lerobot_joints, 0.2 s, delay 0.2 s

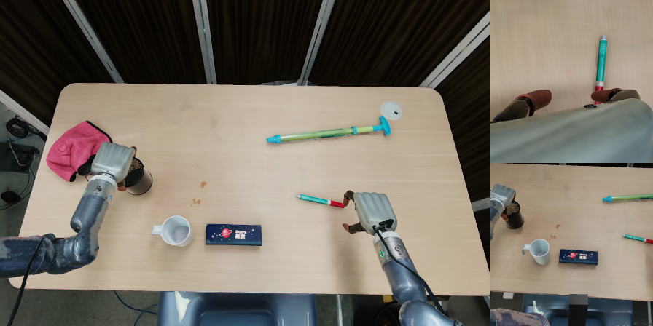R joints 14 -76 28 -107 -38 47 -59, 382 -276 126, 4 45 -89, 100 -7 1, 46, tips -6 92 122, -15 131 143, -20 84 86, -32 86 70, -46 89 58. L joints -64 -77 8 -91 17 59 44, 469 319 136, 0 0 -100, 100 -8 0, 83, tips 3 77 134, 16 145 142, 21 81 89, 33 83 70, 50 84 62. Camera 217 -14 892, 36 2 -93, 5 -100 0
{"right_j1.pos": 14.0, "right_j2.pos": -76.2, "right_j3.pos": 28.4, "right_j4.pos": -107.0, "right_j5.pos": -38.4, "right_j6.pos": 47.3, "right_j7.pos": -58.6, "right_grip.pos": 45, "right_thumb_x.pos": -6.0, "right_thumb_y.pos": 92.4, "right_thumb_z.pos": 122.0, "right_index_x.pos": -15.2, "right_index_y.pos": 130.6, "right_index_z.pos": 143.4, "right_middle_x.pos": -19.5, "right_middle_y.pos": 84.2, "right_middle_z.pos": 86.3, "right_ring_x.pos": -32.2, "right_ring_y.pos": 85.9, "right_ring_z.pos": 70.5, "right_little_x.pos": -46.4, "right_little_y.pos": 88.8, "right_little_z.pos": 58.0, "left_j1.pos": -64.1, "left_j2.pos": -76.5, "left_j3.pos": 7.5, "left_j4.pos": -91.5, "left_j5.pos": 16.8, "left_j6.pos": 59.3, "left_j7.pos": 43.9, "left_grip.pos": 79, "left_thumb_x.pos": 3.4, "left_thumb_y.pos": 76.8, "left_thumb_z.pos": 133.8, "left_index_x.pos": 15.7, "left_index_y.pos": 145.2, "left_index_z.pos": 141.6, "left_middle_x.pos": 21.4, "left_middle_y.pos": 81.0, "left_middle_z.pos": 89.3, "left_ring_x.pos": 33.2, "left_ring_y.pos": 83.3, "left_ring_z.pos": 69.7, "left_little_x.pos": 50.1, "left_little_y.pos": 83.7, "left_little_z.pos": 62.4}

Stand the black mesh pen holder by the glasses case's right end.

{"right_j1.pos": 14.0, "right_j2.pos": -76.2, "right_j3.pos": 28.4, "right_j4.pos": -107.0, "right_j5.pos": -38.4, "right_j6.pos": 47.3, "right_j7.pos": -58.6, "right_grip.pos": 44, "right_thumb_x.pos": -6.0, "right_thumb_y.pos": 92.3, "right_thumb_z.pos": 122.1, "right_index_x.pos": -15.2, "right_index_y.pos": 130.7, "right_index_z.pos": 143.4, "right_middle_x.pos": -19.5, "right_middle_y.pos": 84.2, "right_middle_z.pos": 86.3, "right_ring_x.pos": -32.2, "right_ring_y.pos": 85.9, "right_ring_z.pos": 70.5, "right_little_x.pos": -46.4, "right_little_y.pos": 88.8, "right_little_z.pos": 58.0, "left_j1.pos": -68.7, "left_j2.pos": -76.7, "left_j3.pos": 6.5, "left_j4.pos": -92.4, "left_j5.pos": 17.9, "left_j6.pos": 56.7, "left_j7.pos": 45.7, "left_grip.pos": 61, "left_thumb_x.pos": 3.4, "left_thumb_y.pos": 76.6, "left_thumb_z.pos": 133.9, "left_index_x.pos": 15.7, "left_index_y.pos": 144.6, "left_index_z.pos": 141.7, "left_middle_x.pos": 21.4, "left_middle_y.pos": 81.0, "left_middle_z.pos": 89.3, "left_ring_x.pos": 33.2, "left_ring_y.pos": 83.3, "left_ring_z.pos": 69.6, "left_little_x.pos": 50.1, "left_little_y.pos": 83.7, "left_little_z.pos": 62.4}
